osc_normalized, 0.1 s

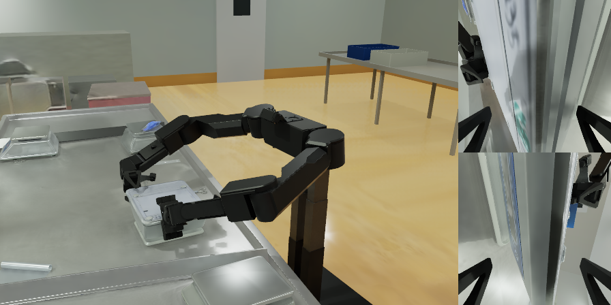R 649 -280 99, 8 94 -35, 4 34 94, 100. L 622 -40 102, -2 -86 -51, 4 51 -86, 100. Base. Camera 1080 1246 843, -46 -82 -34, -87 49 0

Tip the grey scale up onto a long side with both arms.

[0.000, 0.000, 0.000, 0.000, 0.000, 0.000, -0.94, 0.000, 0.000, 0.000, 0.000, 0.000, 0.000, -0.94, 0.000, 0.000, 0.000]
